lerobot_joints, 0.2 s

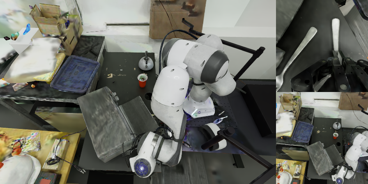R joints 29 33 19 -127 -23 135 4, 293 329 19, -17 -31 -93, -87 49 0, 8. Camera 369 496 950, 2 -56 -83, -100 -3 0
{"j1.pos": 28.6, "j2.pos": 32.8, "j3.pos": 19.3, "j4.pos": -126.5, "j5.pos": -22.6, "j6.pos": 134.6, "j7.pos": 4.2, "grip.pos": 9}

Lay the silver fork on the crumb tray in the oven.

{"j1.pos": 27.4, "j2.pos": 23.9, "j3.pos": 22.3, "j4.pos": -131.3, "j5.pos": -23.0, "j6.pos": 130.8, "j7.pos": -1.6, "grip.pos": 0}
